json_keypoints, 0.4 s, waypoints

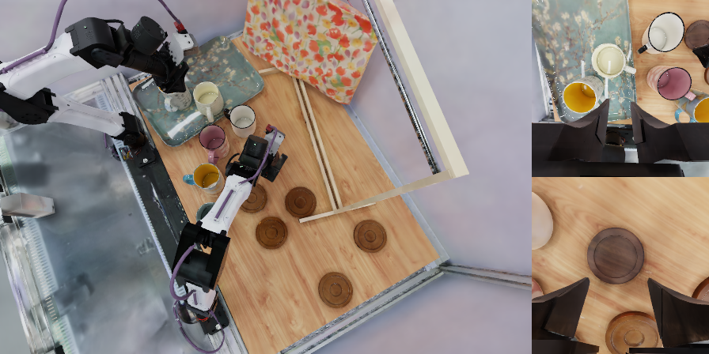R 371 14 39, 51 31 -80, 50 -87 -2, 89. L 243 286 243, 58 1 -81, 1 -100 -1, 35. Camera 253 -221 931, 11 20 -97, 89 -46 0
{"right": {"points": [310.1, -23.0, 135.0, 343.8, 61.5, 39.6, 398.2, -33.2, 37.5]}, "left": {"points": [173.1, 284.7, 341.2, 243.1, 258.6, 243.3, 242.5, 313.7, 243.7]}}

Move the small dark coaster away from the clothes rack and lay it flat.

{"right": {"points": [308.1, -21.3, 118.4, 338.6, 61.0, 19.9, 393.9, -33.6, 19.0]}, "left": {"points": [173.0, 284.8, 340.9, 242.8, 259.0, 243.0, 242.3, 313.4, 243.4]}}
